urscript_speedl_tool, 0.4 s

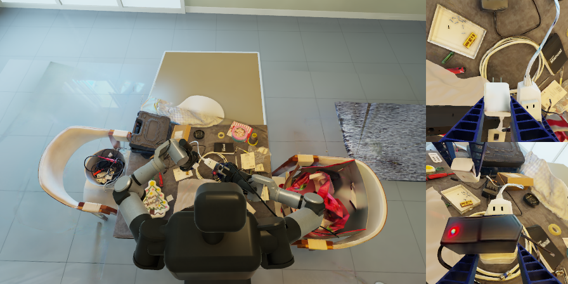R 18 1260 508, -68 47 56, 48 -28 83, 52. L -116 1229 513, 20 96 19, 64 -28 72, 36. Camera 1401, -1 88 47, 100 1 0

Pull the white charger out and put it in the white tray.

speedl(in_tool([0.000, 0.000, 0.000, 0.00, 0.00, 0.00]), a=5) # right
rq_move(230) # right
speedl(in_tool([0.143, -0.135, 0.072, 0.23, 0.93, 0.73]), a=5) # left
rq_move(255) # left
